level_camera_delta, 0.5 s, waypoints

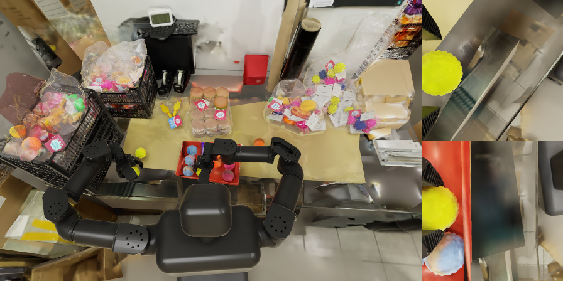R -65 1145 454, -17 98 3, -98 -17 12, 47. L -436 1153 455, 0 100 1, -84 0 -55, 82. Camera 1198, -1 87 49, 100 1 0

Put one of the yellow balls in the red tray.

R500519500499500500516 L499515501499500500435
